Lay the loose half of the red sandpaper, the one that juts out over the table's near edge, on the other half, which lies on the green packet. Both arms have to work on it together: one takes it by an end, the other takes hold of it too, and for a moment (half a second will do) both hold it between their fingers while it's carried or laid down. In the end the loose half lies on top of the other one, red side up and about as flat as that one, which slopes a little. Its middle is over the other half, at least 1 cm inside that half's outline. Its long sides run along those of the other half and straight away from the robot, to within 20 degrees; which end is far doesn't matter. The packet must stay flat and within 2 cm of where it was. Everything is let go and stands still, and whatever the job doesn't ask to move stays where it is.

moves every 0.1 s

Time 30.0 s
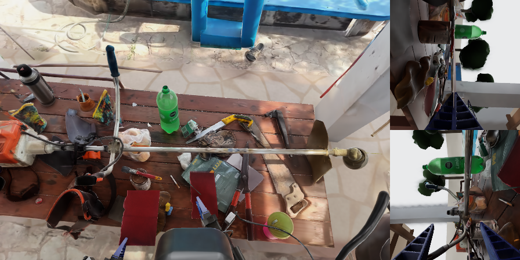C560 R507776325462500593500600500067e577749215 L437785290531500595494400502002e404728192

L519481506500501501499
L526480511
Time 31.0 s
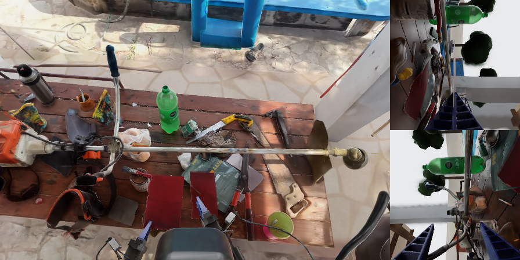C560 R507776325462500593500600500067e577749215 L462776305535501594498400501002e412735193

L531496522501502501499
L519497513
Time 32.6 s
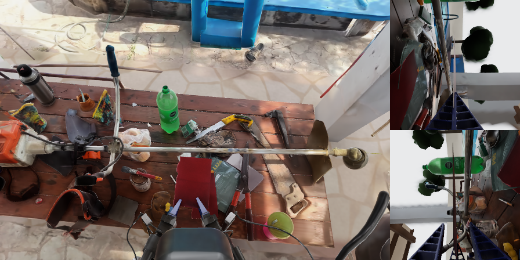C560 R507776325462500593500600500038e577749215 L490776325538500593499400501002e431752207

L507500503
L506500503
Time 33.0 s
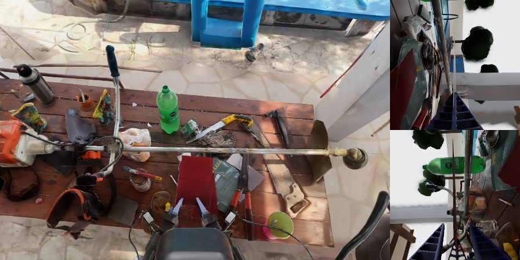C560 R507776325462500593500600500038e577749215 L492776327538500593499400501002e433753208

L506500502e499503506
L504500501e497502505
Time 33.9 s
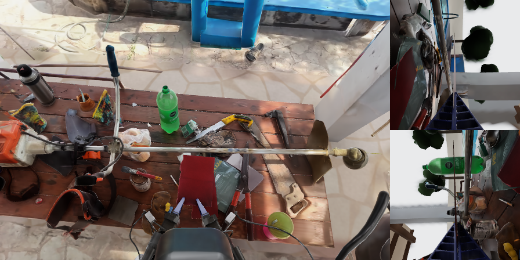C560 R507776325463500593500600500003e577749215 L493776327538500592500400501002e432753209

hold
hold
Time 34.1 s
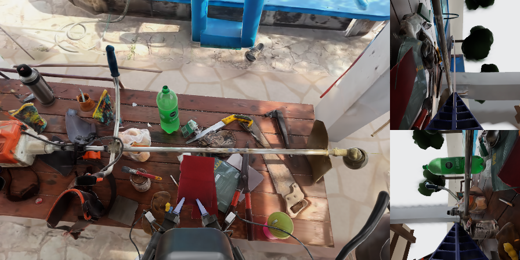C560 R507776325463500593500600500002e578749215 L493777327538500592500400501002e432753209

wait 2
R501504500 L501503500
R502508499 L502507499
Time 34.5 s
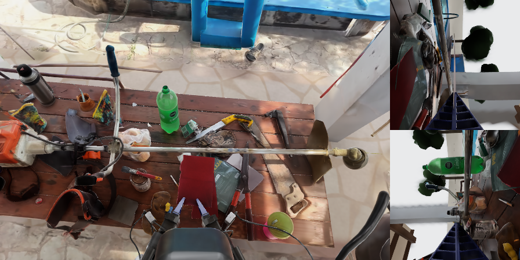C560 R507777325462500593499600500002e578749215 L493777327538500592500400500002e432753209

R503513498499500499500 L503512499
R503515498498500499500 L503514499498500500499
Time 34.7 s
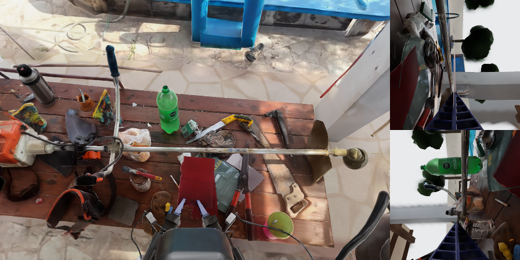C560 R508780325463501593500600499001e578749216 L494780327538501592500400501002e432754210

R503516498 L503515499
R503516498499500500500 L503515499
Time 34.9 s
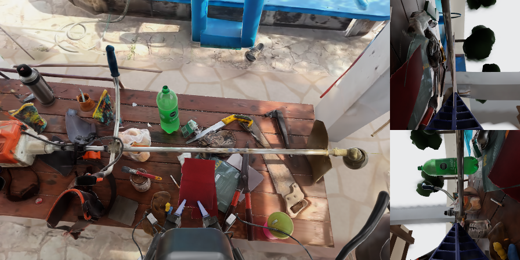C560 R509783325463502593500600498002e579749217 L495783326539502592500400502002e433754211

R503517498498500500500 L504515499498500500499
R503516498 L504515499
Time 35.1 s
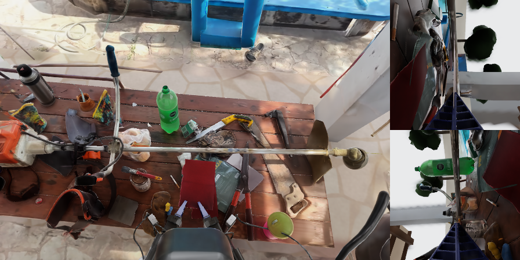C560 R509786324463503593499600497002e579750218 L495786326539503592500400503002e434755212

R503514499 L503513499499500500525
R503513499499499500500 L503512499499499500525
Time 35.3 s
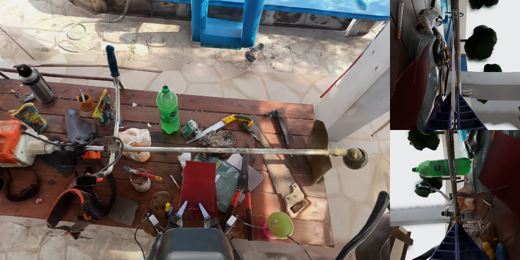C560 R510789324462503593499600496002e579750219 L496789326538503592500400504016e434755212

R505513494498498500500 L497511492499501500539
R507513490498497500500 L491509486499504500524e473497504
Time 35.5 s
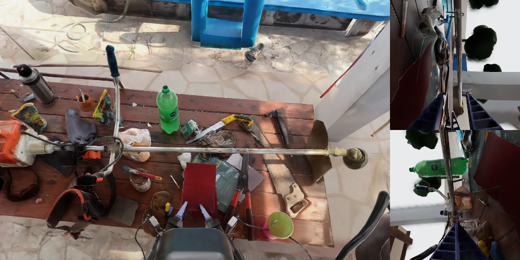C560 R511792323461505592499600494002e581749220 L495790324539504592499400504040e432755213

R509515487498496500500 L483505479499506501533e459492501
R510517486499496500500 L481497474500508501522
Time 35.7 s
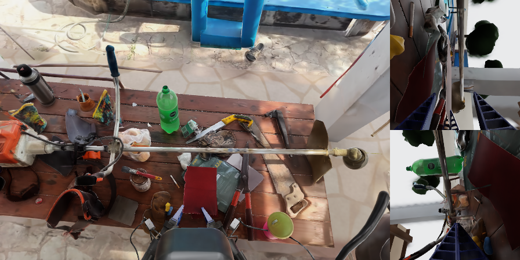C560 R513795320459506591499600493002e584748222 L491791320544504590500400504061e423753213

R506511491 L487497483500504500512
R505509492499497499500 L488497487500503500521
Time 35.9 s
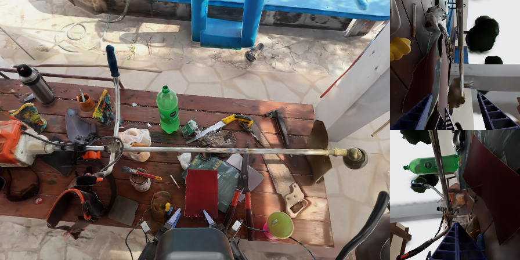C560 R515797318457507590499600492002e586748223 L488790316547504588501400504072e417751212

R506509490499496500500 L484494485500504499520
R506510491 L481496485499504500527
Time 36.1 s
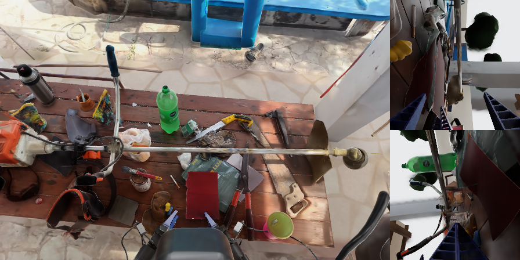C560 R516799316455507589499600492002e587747224 L485789313549504587500400504090e413748212

R503507494499498500500 L486495488499503500517
R502505498497499498517 L490496492500501500509
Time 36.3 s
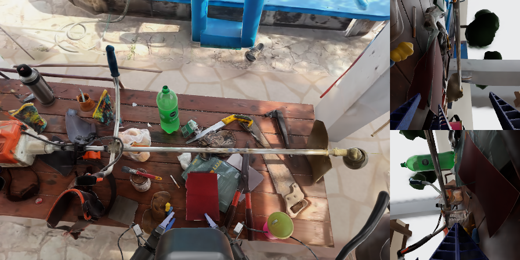C560 R516800315454509588500600490003e588746224 L482788311551504586500400504102e409746211

R502503500496500496517 L492498493
R501503501491501494526 L494499495
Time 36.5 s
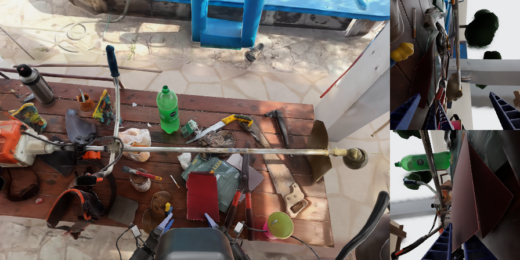C560 R517802315454515588504599485019e589745222 L481787310551504586500400504102e408745210

R500506501486500491515 L495500496
R501505500485500491514 L496499497
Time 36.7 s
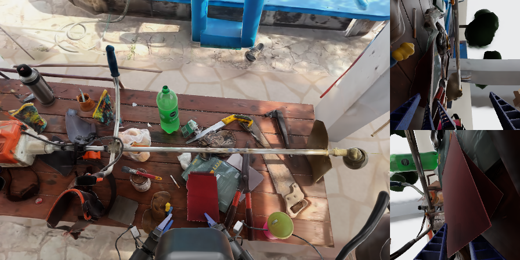C560 R516804315455528585512596474031e587745216 L481787309551504586500400504102e407745210

R502505500486500491508 L497500498
R504507497486501492506 L498499499
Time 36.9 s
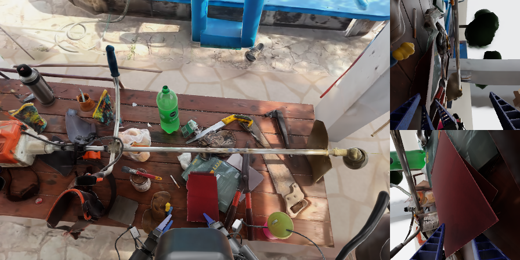C560 R516807314456541580519591464037e579745208 L480786309551504586500400504102e407744210

R507506496486502493500 L498499499
R510504493491502495500 L498500499
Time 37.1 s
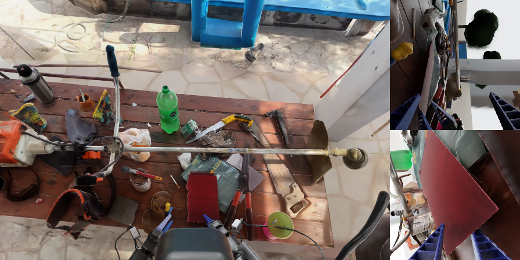C560 R517808313459550576523587456038e569746203 L480786309551503586500400504102e407744209

R511499492496502497500 L498501499
R510496483498500499506 L498500500
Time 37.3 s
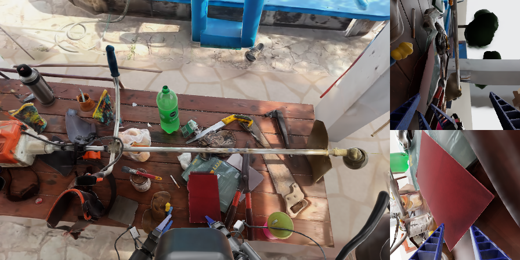C560 R519808311460553575524585453039e568745200 L480786309551503586500400504102e407744209

R511490479501500501506e523481486 L499498500
R512481480503500501530 L499492500
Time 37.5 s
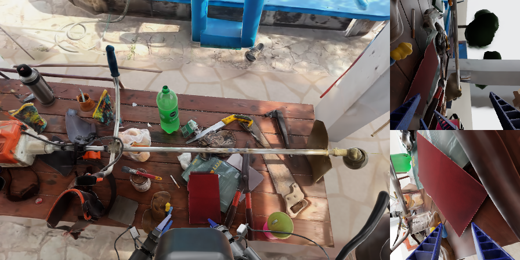C560 R522806306460551576524586454049e572741197 L480785309551504586500400504102e407744209

R509471484504500502527 L499488499
R507470489505500503516 L499488500
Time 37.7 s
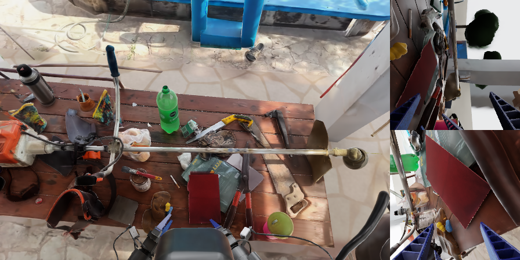C560 R524799304459548578522588457069e577736194 L480782309551504586500400504102e406742208

R507467491504500502527 L499485500
R507461492504500502525 L499480500
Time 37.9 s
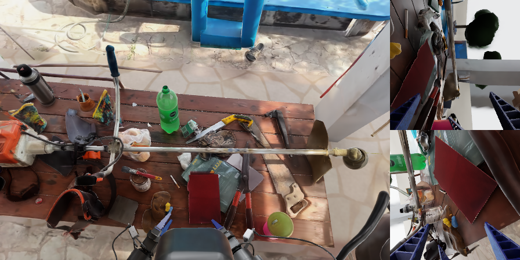C560 R525793302459546579521589459086e581731192 L480779309551504586500400504102e406741206

R506466495504500502523 L499481500
R504478497503500501511 L499484500
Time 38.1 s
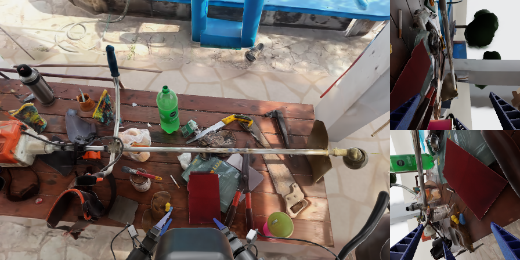C560 R526787301458543580520590462100e584727191 L480775309551504586500400504102e405740205

R501489499502501501506 L499492499
R500495500 L499497500
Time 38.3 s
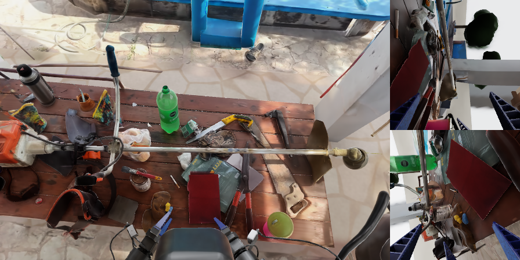C560 R527785301458542581520591463103e584726190 L480774309551504586500400504102e405739204

hold
hold
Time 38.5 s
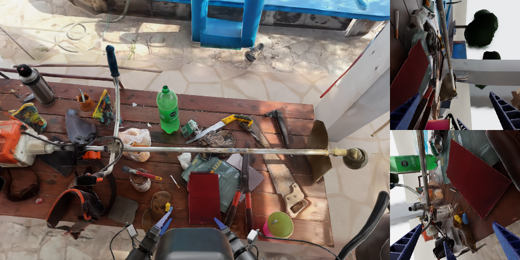C560 R527785301458542581519591463103e584726190 L480774309551504586500400504102e405739204

hold
hold
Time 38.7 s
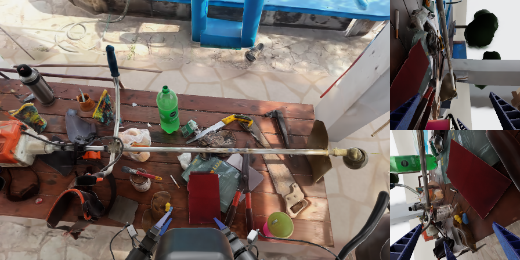C560 R527785301458542581519591463103e584726190 L480774309551504586500400504102e405739204

hold
hold
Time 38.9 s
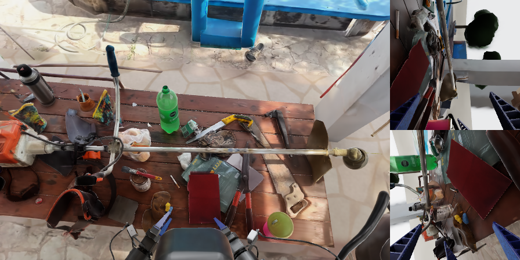C560 R527785301458542581519591463103e584726190 L480774309551504586500400504102e405739204

hold
hold
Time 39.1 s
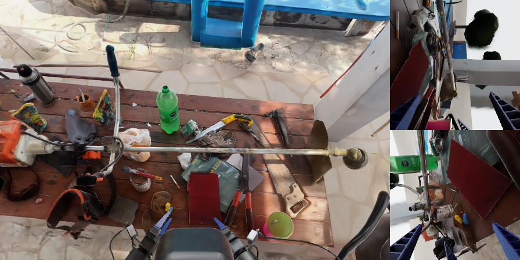C560 R527785301458542581519591463103e584726190 L480774309551504586500400504102e405739204

hold
hold
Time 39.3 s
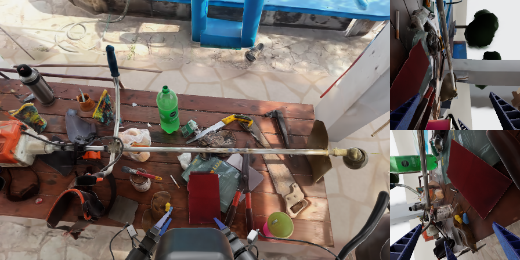C560 R527785301458542581519591463103e584726190 L480774309551504586500400504102e405739204

hold
hold
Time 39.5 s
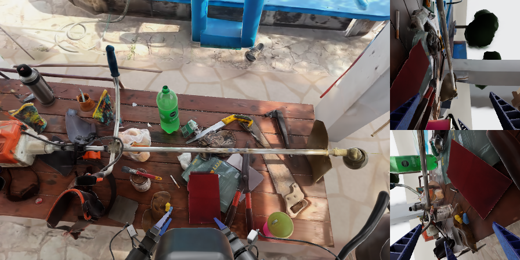C560 R527785301458542581519591463103e584726190 L480774309551504586500400504102e405739204

done
